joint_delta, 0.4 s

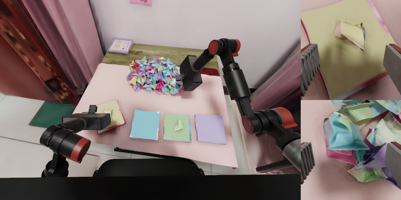R joints 154 -91 -104 -49 24 96 -81, 610 -168 88, 23 23 -95, 96 8 25, 58. L joints -76 -106 146 -134 46 100 -24, 418 214 104, 61 -7 -79, -4 -100 5, 53. Torso joints 279. Base. Head 0 56. Camera 111 -3 673, 56 -1 -83, -1 -100 0

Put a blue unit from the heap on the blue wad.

R467508503527510431477499 L500500500500500500500501 B500500500
